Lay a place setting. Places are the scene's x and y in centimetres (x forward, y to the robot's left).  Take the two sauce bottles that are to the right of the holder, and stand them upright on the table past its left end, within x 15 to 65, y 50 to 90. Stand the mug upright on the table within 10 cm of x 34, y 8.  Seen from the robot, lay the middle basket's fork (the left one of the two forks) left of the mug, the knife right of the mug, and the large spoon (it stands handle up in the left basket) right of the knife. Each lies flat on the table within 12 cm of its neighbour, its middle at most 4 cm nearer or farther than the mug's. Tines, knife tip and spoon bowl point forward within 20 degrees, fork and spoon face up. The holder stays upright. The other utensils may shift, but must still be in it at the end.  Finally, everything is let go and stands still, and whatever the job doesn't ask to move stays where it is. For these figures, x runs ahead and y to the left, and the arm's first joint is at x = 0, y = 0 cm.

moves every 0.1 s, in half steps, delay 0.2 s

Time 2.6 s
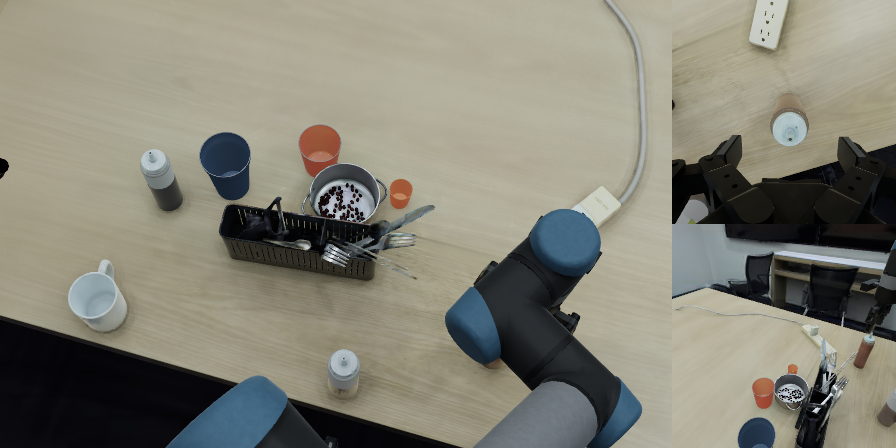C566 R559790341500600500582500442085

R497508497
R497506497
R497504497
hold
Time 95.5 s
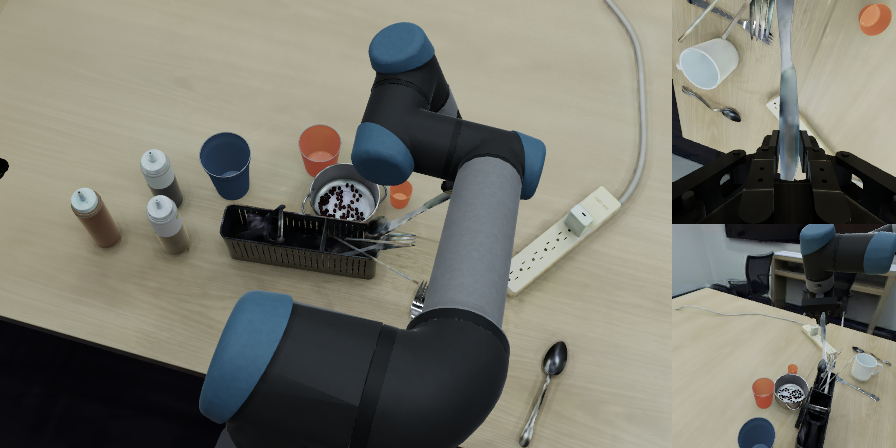C566 R542781390538591481500521598018

R525468506
R527466507
R527466507
R529462507
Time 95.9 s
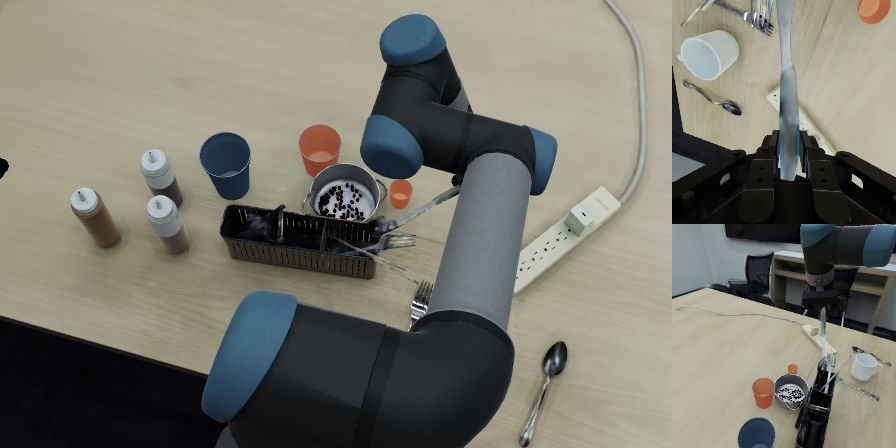C566 R545778390538591481500521598018

R525468508
R525466508
R527466507
R531462507
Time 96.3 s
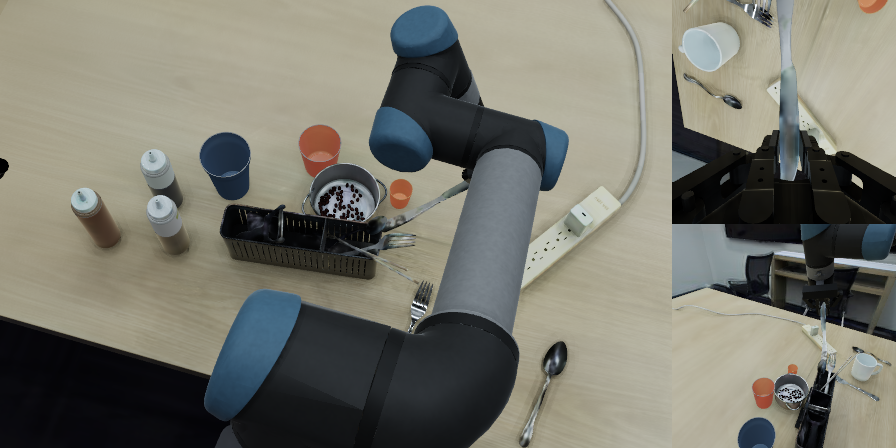C566 R548774391538591481500521598018

R525468506
R527466507
R527466507
R525468506
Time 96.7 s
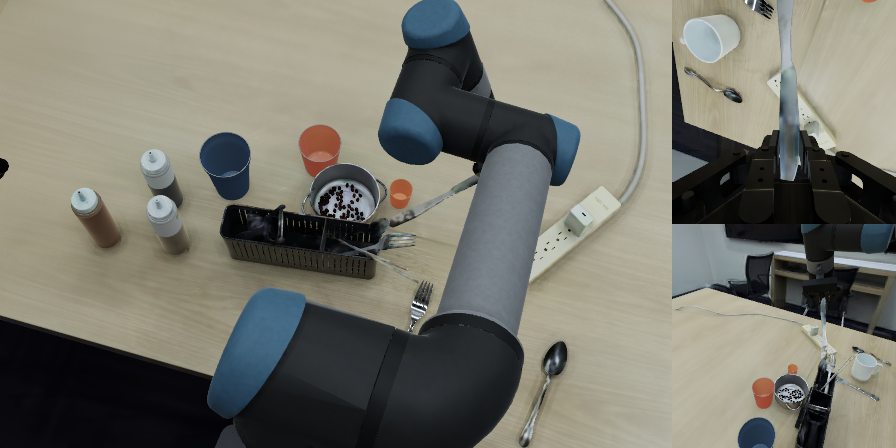C566 R552771392538591481500521598018

R519474505
R512480503
R507486504
R503490503
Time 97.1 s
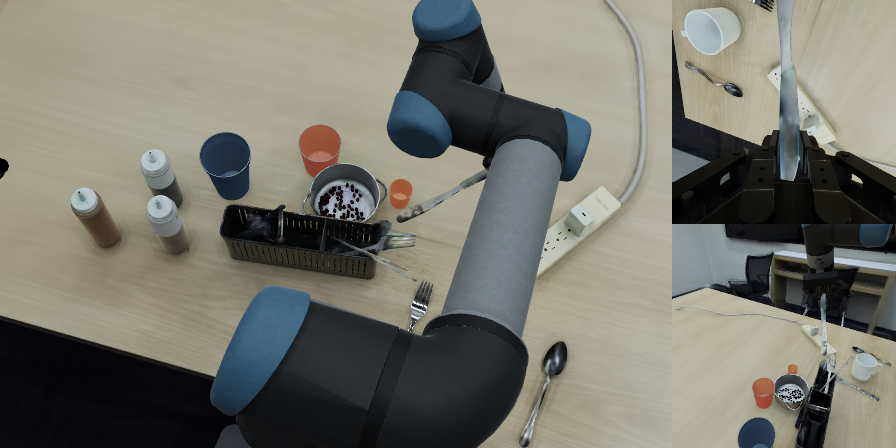C566 R554768392538591481500521598018

R501492502
R502494500
R500498500
hold
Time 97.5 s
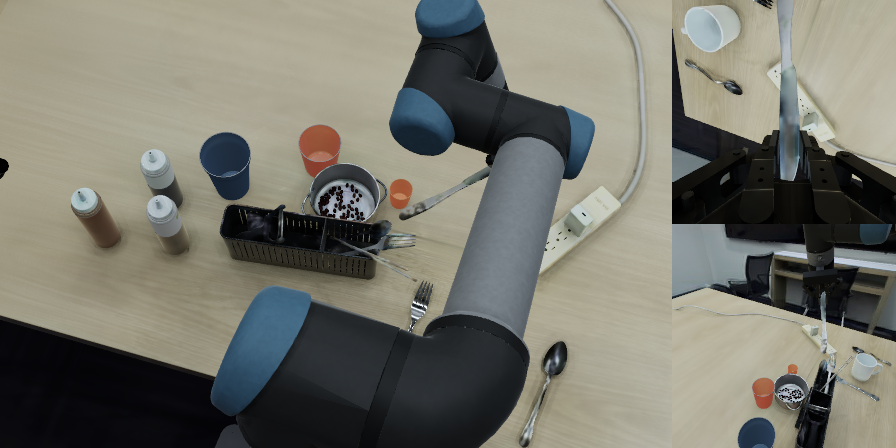C566 R555767392538591481500520598018

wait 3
R508506502500498500490
R529516507500490498490
R561530513501480496490
R597546515498470491490
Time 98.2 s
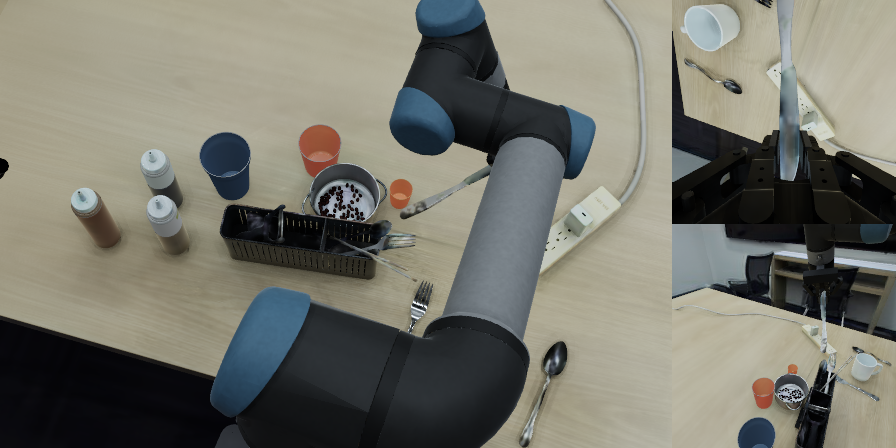C566 R555766393538591482500520598018

R628558514497462487490
R650566507494456482490
R659566499491454479490
R655562490489456479490
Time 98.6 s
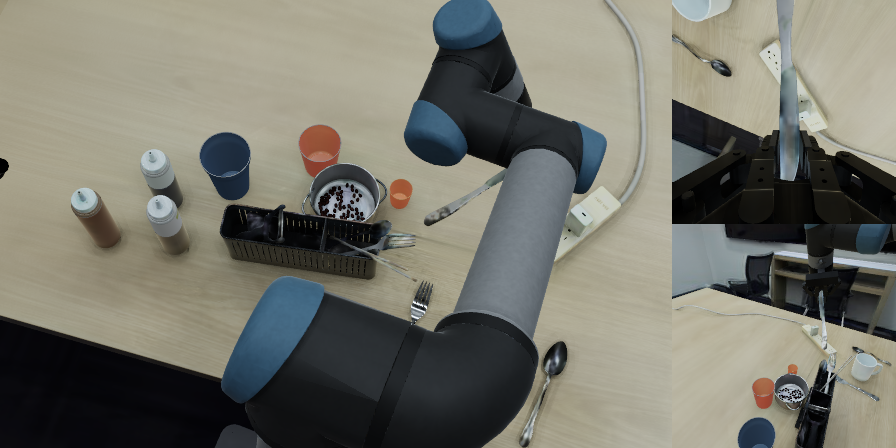C566 R566770395543589486490520597018

R636552483488462481490
R605542484489472485490
R569530486492482490490
R539522491495490495490
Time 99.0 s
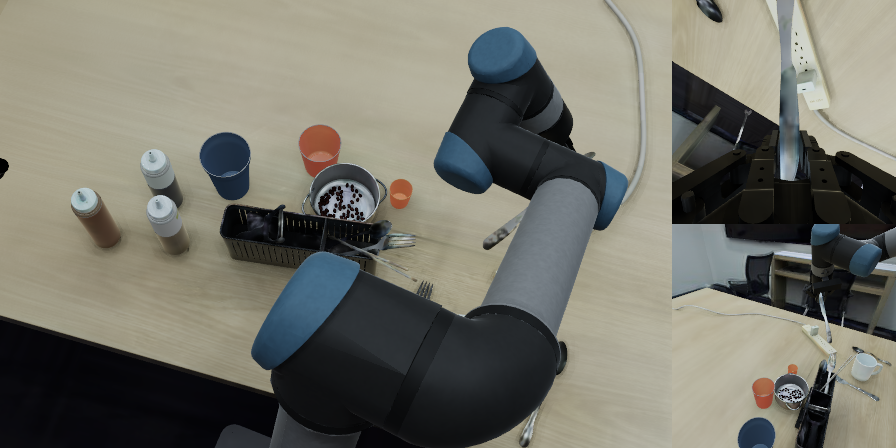C566 R584776394552585492474525593018

R520516494497494497490
R509512496
R503510497
R500510498
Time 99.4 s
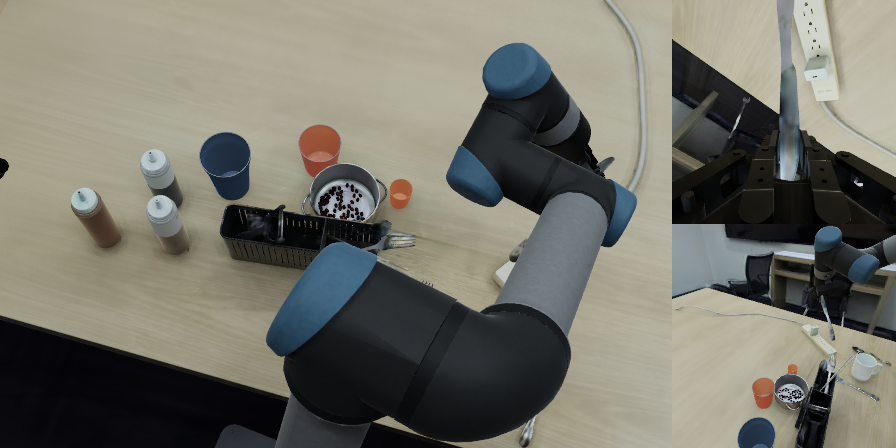C566 R590778393556583494469527591018

R500508498
R500506498
R500504500
hold
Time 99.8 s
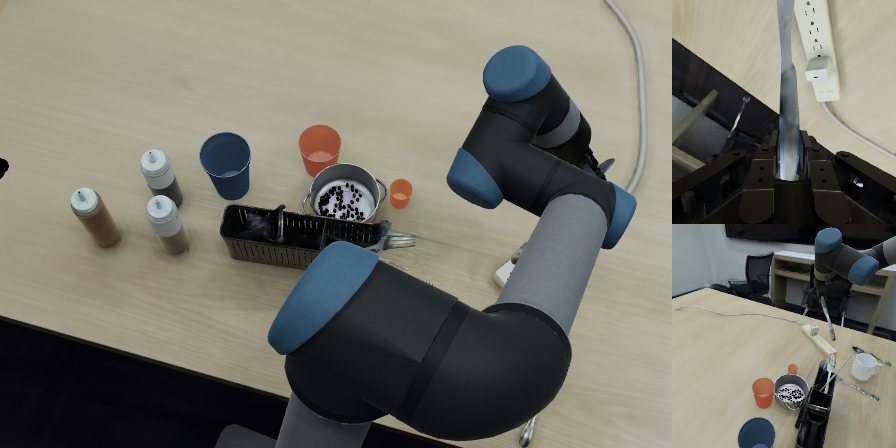C566 R591779393556583494469528591018

hold
hold
hold
hold
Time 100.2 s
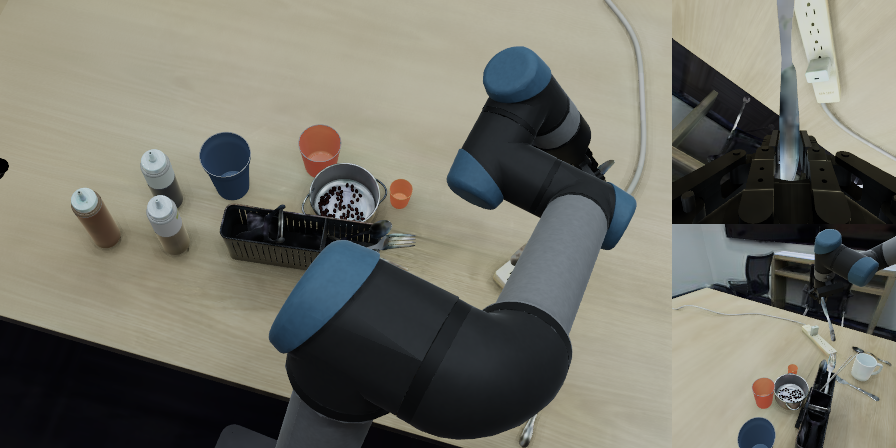C566 R591780393556583493469528591018

R499506496498498501490
R499526485492494508490
R498556467484486517490
R495594445473476528490
R490628422463468541490
R481656401456458553490
R469672381454452563490
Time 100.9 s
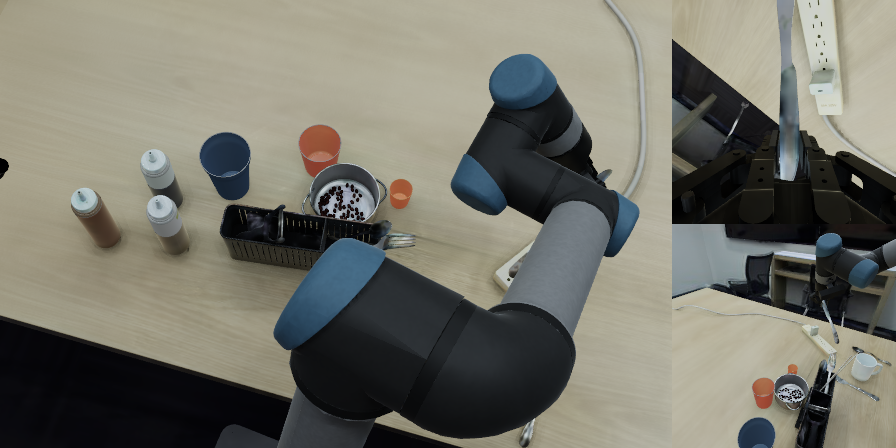C566 R591786389551585491463532587018

R456680368456448572490
R443678361461446577490
R431670358466446580490
R422654362474450580490
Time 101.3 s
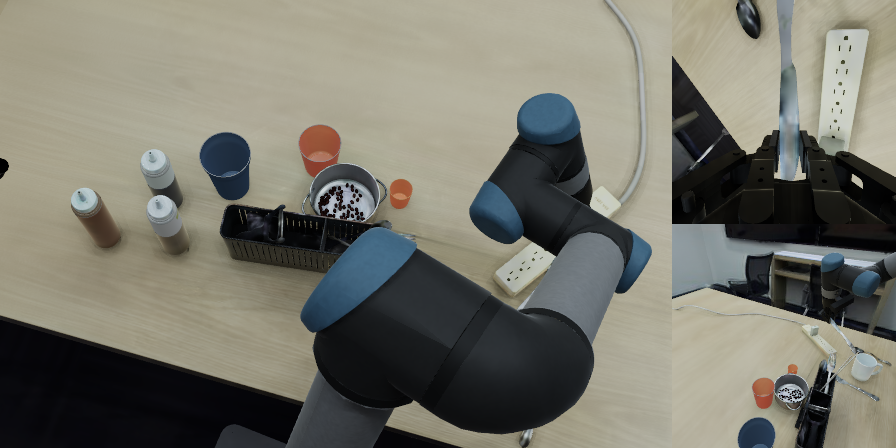C566 R588805376532593482439535572018

R419634374482454576490
R422612389487460569490
R429586409492468558490
R444562433496476542490
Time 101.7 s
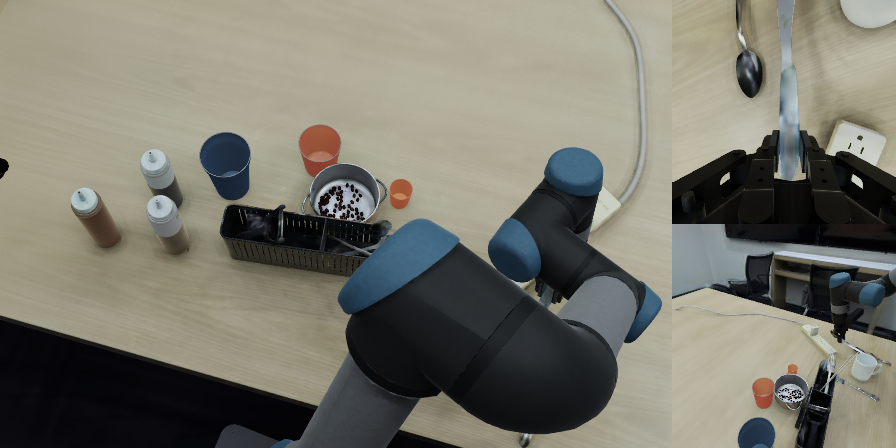C566 R579824360505596474417519553018

R463538456499486529490
R477522474500492516490
R487512487500496508490
R491506494
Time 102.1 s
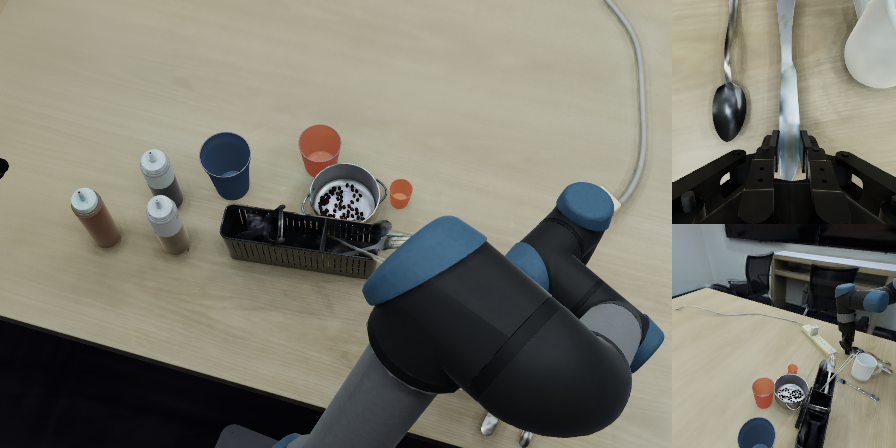C566 R572833351489595472410503543018

R495504497
R497502497
hold
hold
